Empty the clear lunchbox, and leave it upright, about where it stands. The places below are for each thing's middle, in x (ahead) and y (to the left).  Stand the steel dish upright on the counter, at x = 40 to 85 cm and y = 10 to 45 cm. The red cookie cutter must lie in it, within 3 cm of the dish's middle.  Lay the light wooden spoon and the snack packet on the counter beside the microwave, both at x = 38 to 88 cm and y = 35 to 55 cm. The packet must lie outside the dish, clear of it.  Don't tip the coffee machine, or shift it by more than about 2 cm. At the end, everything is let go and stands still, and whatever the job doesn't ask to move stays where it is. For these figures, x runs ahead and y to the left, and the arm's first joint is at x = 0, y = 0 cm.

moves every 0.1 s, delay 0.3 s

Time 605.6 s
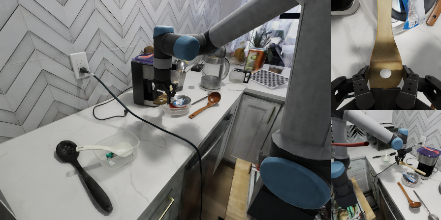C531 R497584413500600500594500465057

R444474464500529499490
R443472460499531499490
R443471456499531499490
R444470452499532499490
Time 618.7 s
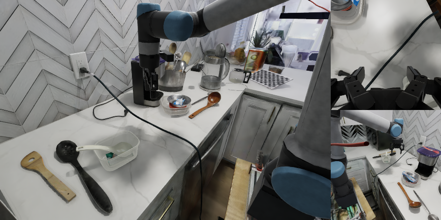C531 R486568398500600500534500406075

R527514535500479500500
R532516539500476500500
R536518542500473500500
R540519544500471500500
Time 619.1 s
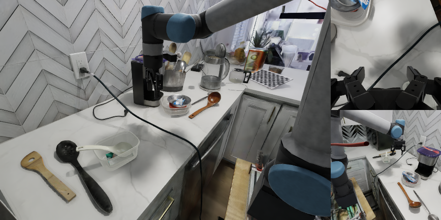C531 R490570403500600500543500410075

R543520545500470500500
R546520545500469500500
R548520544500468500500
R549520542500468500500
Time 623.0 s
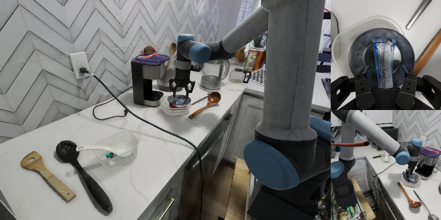C531 R523593444500600500597500477052

R498512497
R498509497
R498506497499500500460
R498504497499500500460
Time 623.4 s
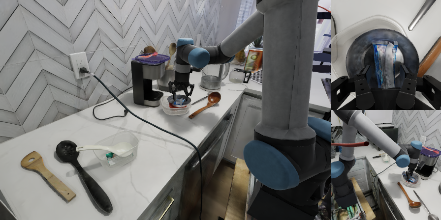C531 R523598445500600500597500477052

R499503497500500500460
R499502497
R499501497500500500460
R499501497500500500466
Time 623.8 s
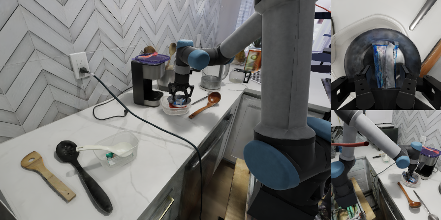C531 R523600445500600500597500477048

R499501497499500500466
R499501497499500500467
R499501497
R499501497
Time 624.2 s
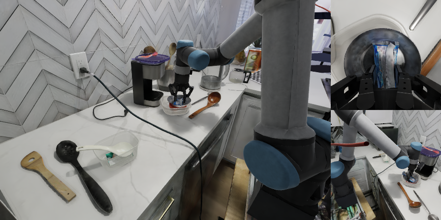C531 R523600445500600501597500476033

R499501497
R499501498
R499495498
R499490498
R499486498
R499481498
R499478499
R498476500
R498475501
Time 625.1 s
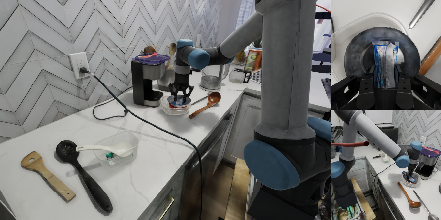C531 R523599444500600499597500476033

R498475501
R498480501
R498485501
R498489501
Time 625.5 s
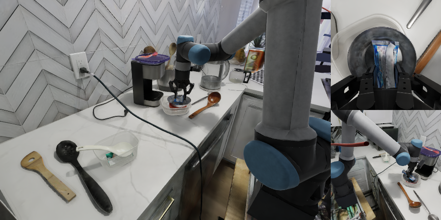C531 R523594444500600499597500476033

R498492501
R499494501
R499497501
hold
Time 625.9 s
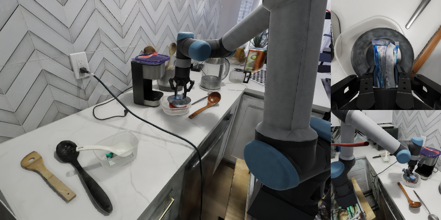C531 R523591444500600499597500476033

hold
hold
hold
hold
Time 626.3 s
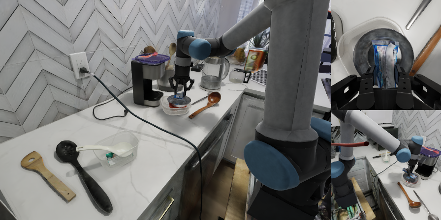C531 R523590444500600500597500476033

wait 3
R501502499
R501502499
R495492487500499499490
R483467457500499498490
R471438416501498497490
R473441422501498497490
R473425394502498497490
R482443418502499497490
R487439406502499497490
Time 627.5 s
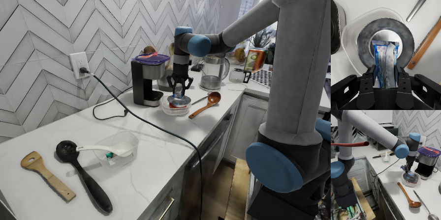C531 R519584436501600500597499477033

R493448416502499498490
R497461436
R500474457
R501485476
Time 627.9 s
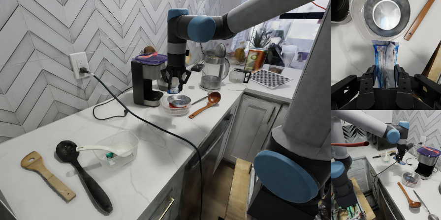C531 R513570416503600501598497478033

R501492488
R501496495
hold
R500501503
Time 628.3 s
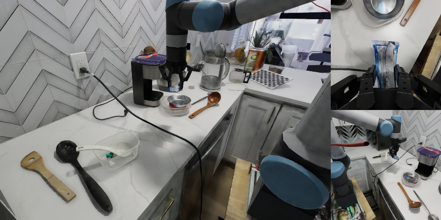C531 R512562402504600502598496479033

R500502504
R500502505
R500502504
R500502504
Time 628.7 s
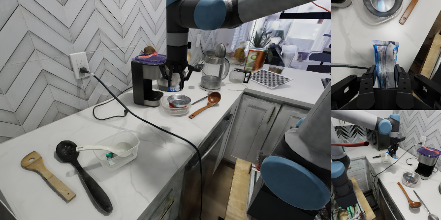C531 R512560399504600502598496479033

R500501503
R499501502
hold
hold
hold
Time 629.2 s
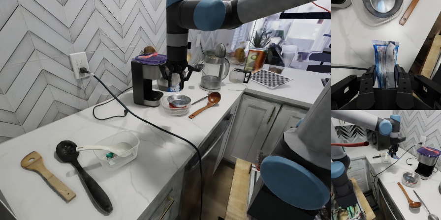C531 R512561400504600502598496479033

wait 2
R496500497
R483503491501499499490
R464507480
R440513466502498498490
R417520448503497497490
R398528426505497497490
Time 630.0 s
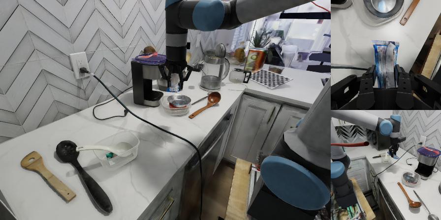C531 R512561400504600502598496479033

R416524436504497498490
R408531416505497498490
R404537395506497499490
R424531411505497499490
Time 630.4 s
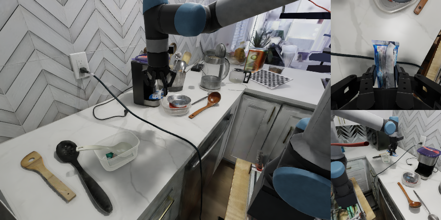C531 R496564392506600504598495480033

R419539387506497500490
R443530413504498500490
R439538389505497501490
R456529413504498500490
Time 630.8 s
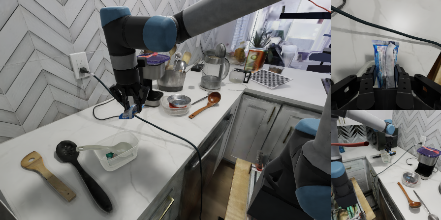C531 R473571372507599509598494482033

R453538388505497501490
R456545368506497502490
R466537390505497502490
R471541379505497502490
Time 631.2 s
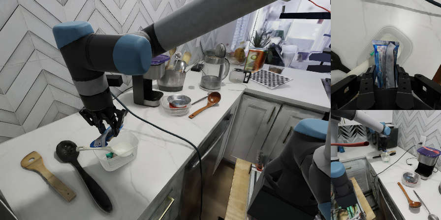C531 R458579349507599512599495484033

R480541381505497503490
R486539387504497503490
R492532407503498502490
R496523436502499502490
